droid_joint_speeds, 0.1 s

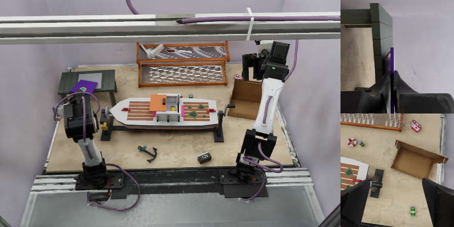R joints -21 64 91 -61 -25 -16, 279 -342 363, 85 12 -52, 15 -99 0, 87. L joints 13 86 21 60 -24 -89, 389 428 164, 80 59 -9, 10 1 99, 5. Camera -638 29 1172, 66 -2 -75, -4 -100 0

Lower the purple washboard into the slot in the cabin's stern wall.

[0.26, -0.37, -0.42, 0.28, -0.05, 0.12, 0.00, 0.04, -0.47, 0.11, -0.56, 0.16, 0.30, 1.00]
